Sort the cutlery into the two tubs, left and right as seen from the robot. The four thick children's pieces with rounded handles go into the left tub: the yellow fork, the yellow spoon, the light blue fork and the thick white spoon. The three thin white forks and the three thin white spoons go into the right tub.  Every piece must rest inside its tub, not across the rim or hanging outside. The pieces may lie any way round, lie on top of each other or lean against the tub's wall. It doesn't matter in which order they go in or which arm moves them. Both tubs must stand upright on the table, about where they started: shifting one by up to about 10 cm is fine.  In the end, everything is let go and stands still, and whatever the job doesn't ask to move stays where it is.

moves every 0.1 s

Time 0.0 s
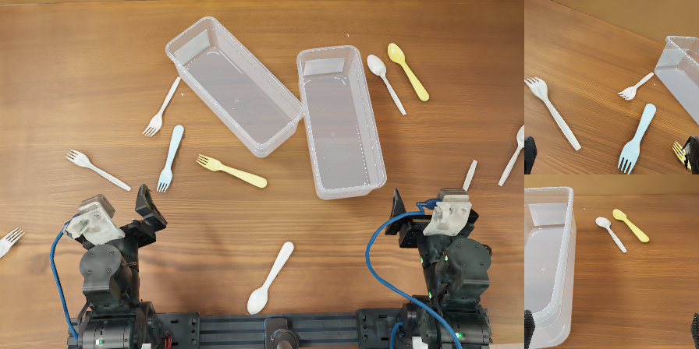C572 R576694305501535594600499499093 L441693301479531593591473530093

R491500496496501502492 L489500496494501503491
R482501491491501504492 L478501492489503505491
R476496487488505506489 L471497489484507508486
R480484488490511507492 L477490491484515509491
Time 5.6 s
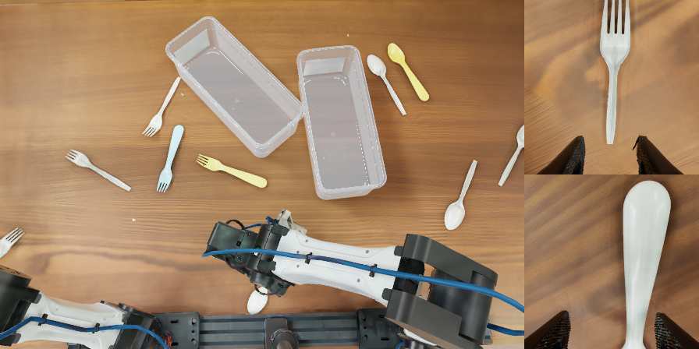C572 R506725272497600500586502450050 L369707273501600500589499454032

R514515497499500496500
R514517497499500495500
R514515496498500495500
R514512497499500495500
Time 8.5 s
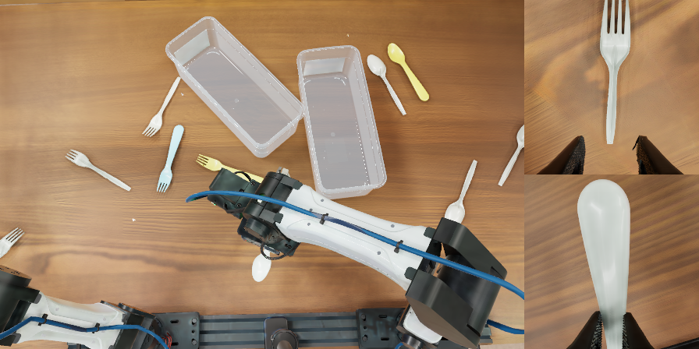C572 R508709287501600499593499463012 L369707272501600500589499454032

R492453538508485506490
R493463530507487505490
R494465530507486504490
R496465531507485503490
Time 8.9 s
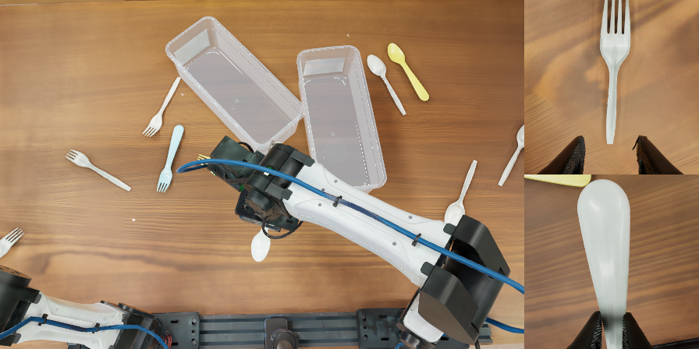C572 R506698295496600503596505474012 L369707272501600500589499454032

R495461537508484503490
R496470529507487502490
R497472530507486502490
R497470533506485501490
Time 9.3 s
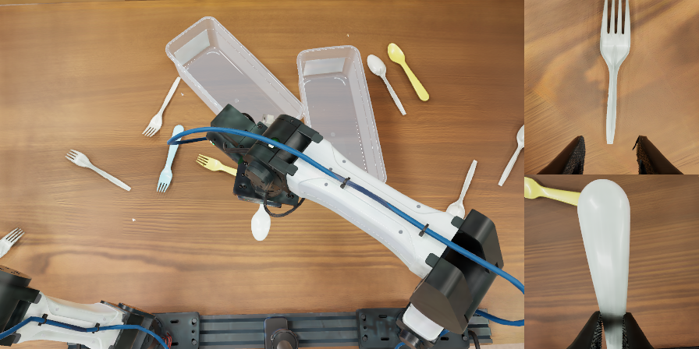C572 R505690304493600506599508485012 L369707272501600500589499454032

R496465539507484502490
R497473530507487502490
R497477531508484502490
R498478536508481501490
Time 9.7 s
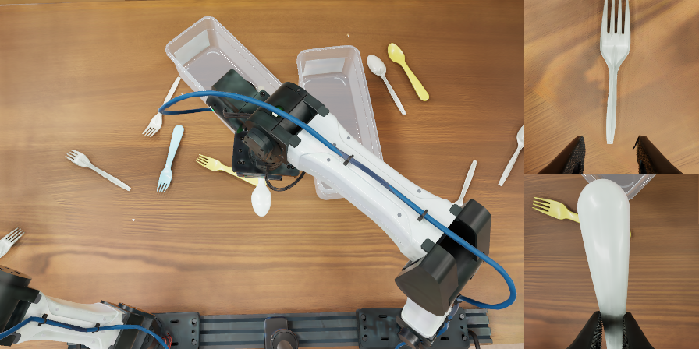C572 R503683313490599510599510498012 L369707272501600500589499454032

R498480534508483501490
R499484536509481501490
R498485538509478500490
R498487545510476500490
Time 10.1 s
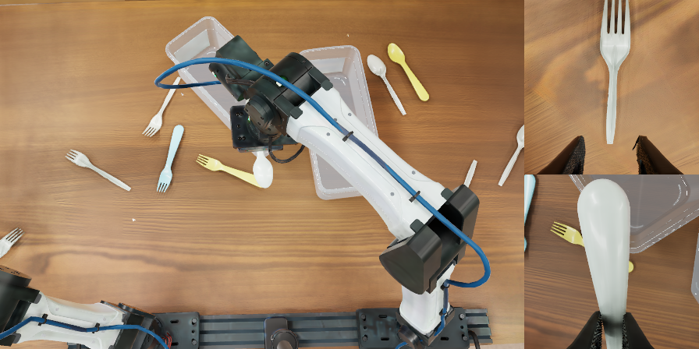C572 R502680325487598516598511516012 L369707272501600500589499454032

R498491547511475500490
R497493546511474500490
R496492545511474500490
R495492547513474501490
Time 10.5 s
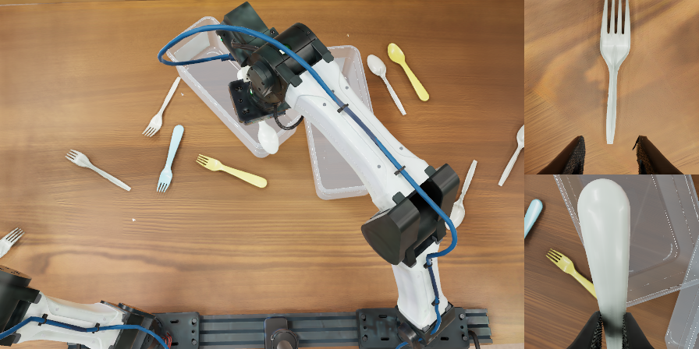C572 R501680339484596521593507537012 L369707272501600500589499454032

R494493546515475501490
R494500544514476501490
R495507541513477500490
R496518533509479498490
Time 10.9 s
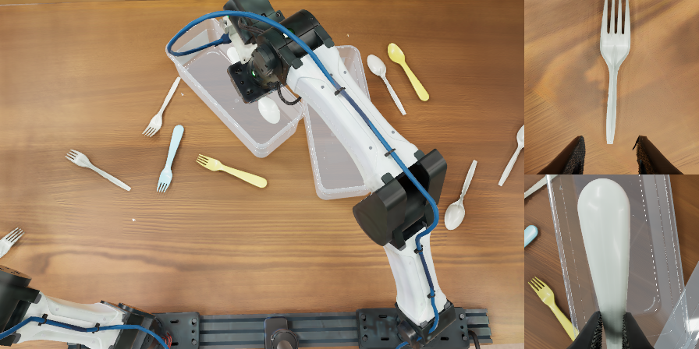C572 R499683353478593529583502556012 L369707272501600500589499454032

R497526525506481497490
R497533515501486496490
R499540508496491495490
R500545504493494494490 L500511499500501500506
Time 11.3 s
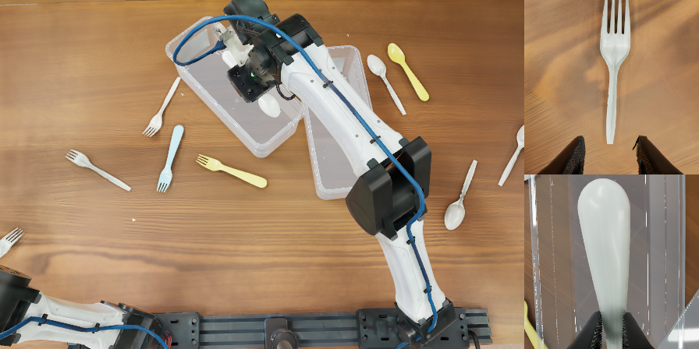C572 R498694358479594527575498566012 L368707273501600500589499454033

R500546504493496495490 L500522498500502500506
R499542505494497496490 L502536496499503499511
R499535506495498497490 L507543494498504496508
R498523507497498499490 L509534494498504496500
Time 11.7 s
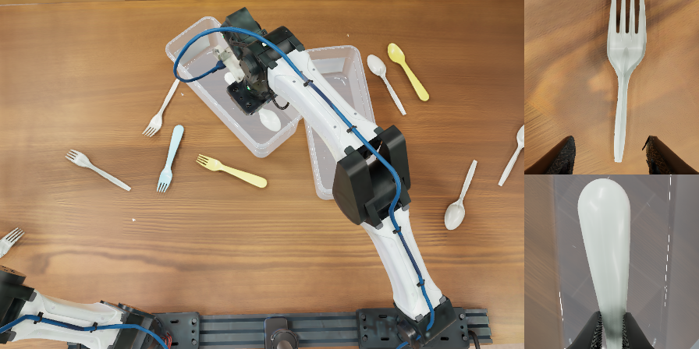C572 R498711357486597517574499567012 L367716272499600501588501452044

R497514508 L508529495498503497500
R497506508501499501490 L506525496
R497505508 L507525496
R497508507 L509523496498501497500
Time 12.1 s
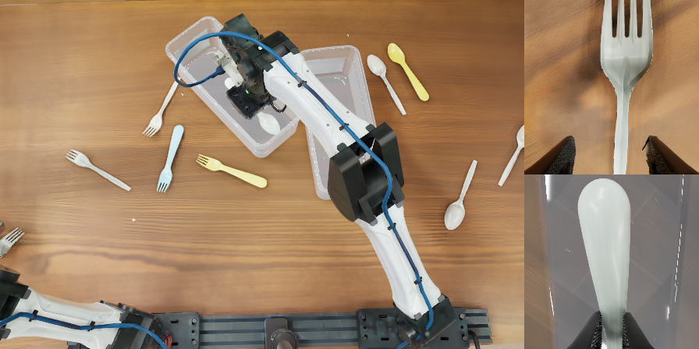C572 R497715358487598516574499567012 L367722272500600501587501451044

R498508506 L508520496
R500506504 L507514496
R500508500 L508512496
R498509500 L507512496
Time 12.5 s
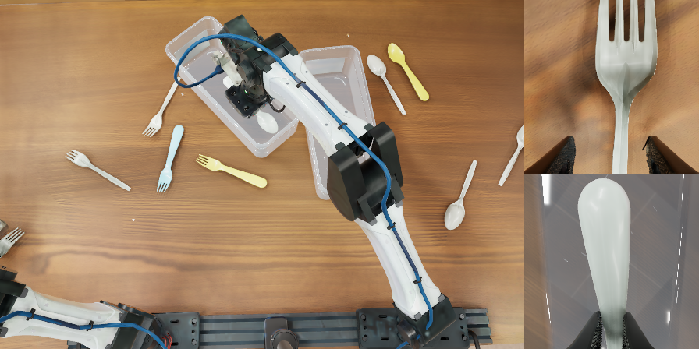C572 R497717359486597518574499567012 L367725272500600500587500451044

R498510499 L507513496
R498510499 L508514496
R498511498 L508513496
R498508498 L507510496
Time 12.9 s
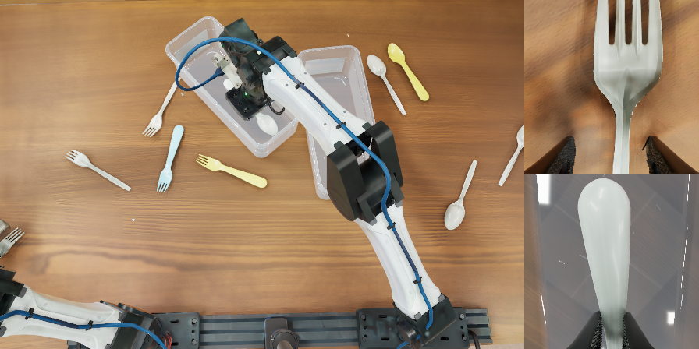C572 R497719359486597518574499567012 L367727272500600500587500451044

R498506499 L507509497
R498505499 L507509497
R497504499 L507509497
R498504499 L507508497
R498504499 L507509496
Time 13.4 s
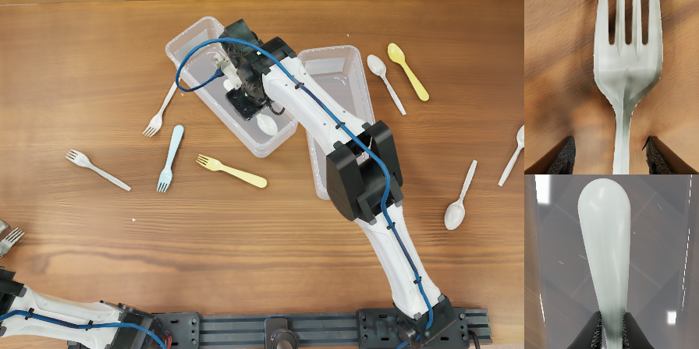C572 R497720359486597517574499567012 L367727272500600500587500451044

R498503499 L507509496
R498502499 L507509497
L507509497
L507509496
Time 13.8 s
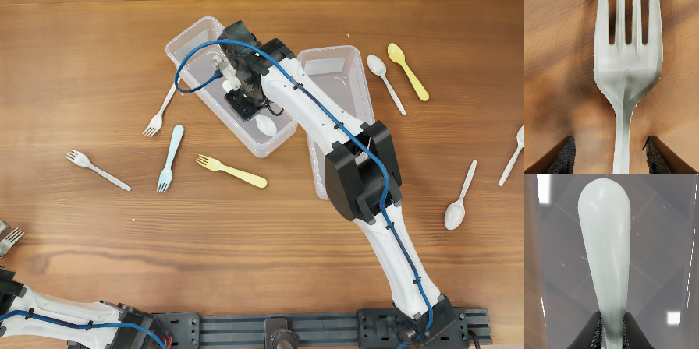C572 R496720359486597517574499567012 L367727272500600500587500451044

L507509496
L507509497
L507509496
L507509496
L507509496
R500499500499500500519 L507509496499500498460
R500499500499500500519 L507509497499500498460
R499499501500500500514 L506509497499501499478
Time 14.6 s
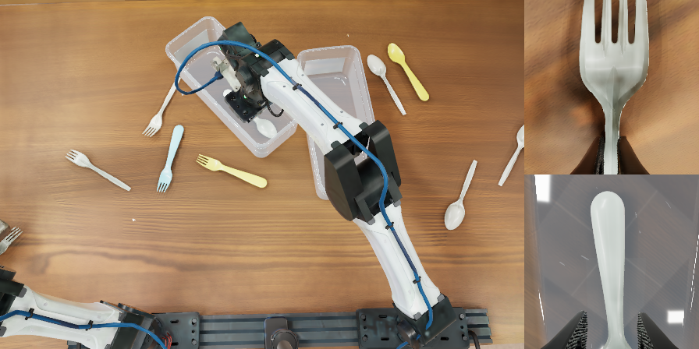C572 R496721359486598517574499567030 L367727272500600500587501451008

R499496502 L508509497499501498493
R499494502 L508509497499500498493
R499494502 L508509497499500498493
R499484501 L512497499
